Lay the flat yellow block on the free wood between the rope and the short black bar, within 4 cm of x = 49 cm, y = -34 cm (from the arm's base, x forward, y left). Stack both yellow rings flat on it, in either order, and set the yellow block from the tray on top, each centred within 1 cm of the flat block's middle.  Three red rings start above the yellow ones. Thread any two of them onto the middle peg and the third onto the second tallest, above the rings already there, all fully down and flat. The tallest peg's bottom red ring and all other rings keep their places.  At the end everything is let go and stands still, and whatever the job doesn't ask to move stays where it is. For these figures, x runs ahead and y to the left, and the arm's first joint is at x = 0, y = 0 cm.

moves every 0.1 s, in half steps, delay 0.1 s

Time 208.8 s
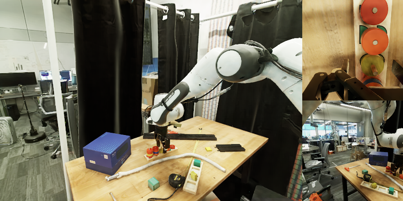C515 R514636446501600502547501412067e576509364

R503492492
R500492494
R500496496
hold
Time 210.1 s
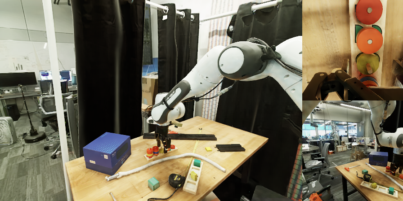C515 R514635445500600501547501412067e577507364

R500500500500500500460
R500500500500500500460
R500498500500500500466
R500498500500500500474
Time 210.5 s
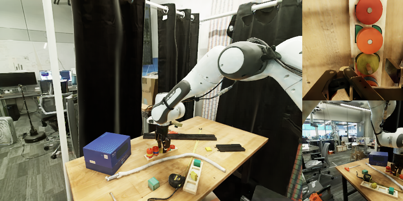C515 R514635445500600501547501412044e577507364

R500498500500500498482
R504490494496500498487
R507480492494500496487
R507468492494500496487
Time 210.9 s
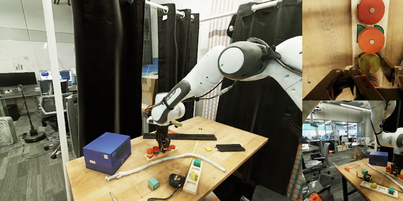C515 R514635445500600501547501412035e577507363

R504458494
R504452494
R504450496
R504450496
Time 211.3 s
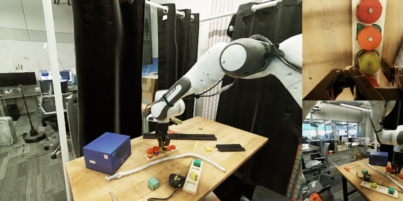C515 R514630444500600500547500412035e578505362

R506450494
R532448498498506498490
R560446500498510498490
R614452504496520498490
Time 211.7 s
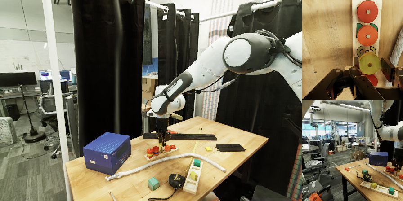C515 R515624445500600500546500411035e580502360

R658460503496526498490
R690474503496530498490
R704484504498532498490
R700496507502534500490
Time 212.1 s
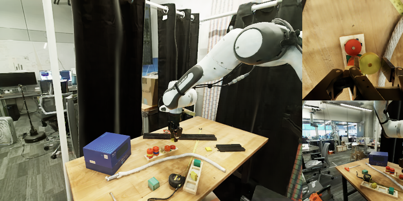C515 R533619448500600499537499407035e586496359

R694504509504534500490
R684518506504534500490
R676528506504532500490
R648542502502526500490
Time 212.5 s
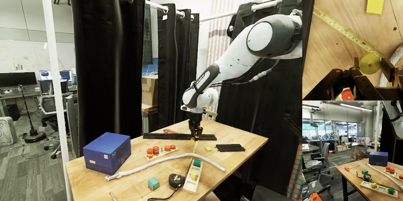C515 R568621452500600499517499401035e597491357

R622552502502522500490
R574558501502514500490
R536564502502508500490
R508556501
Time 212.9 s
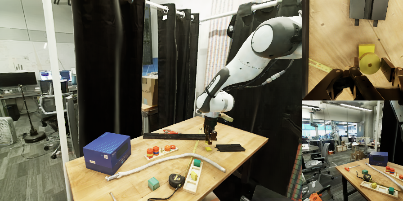C515 R587628452500600500506500400035e602492358

R498546500
R496528502
R496514504
R496506506
